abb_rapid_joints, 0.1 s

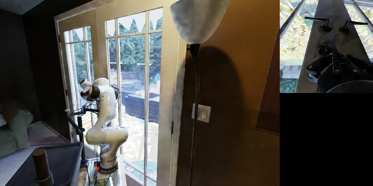R joints 84 38 29 -73 -58 115 83, -79 806 312, 45 42 -79, -71 71 -2, 0. Camera 30 -791 813, 21 95 -25, 98 -22 0
MoveAbsJ [84.3,37.6,28.8,-73.0,-58.5,115.4,83.5], vmax, fine, tool0;
g_MoveTo 0.4;

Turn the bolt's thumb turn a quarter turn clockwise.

MoveAbsJ [83.0,38.8,28.6,-72.8,-59.0,118.4,82.9], vmax, fine, tool0;
g_MoveTo 0.0;
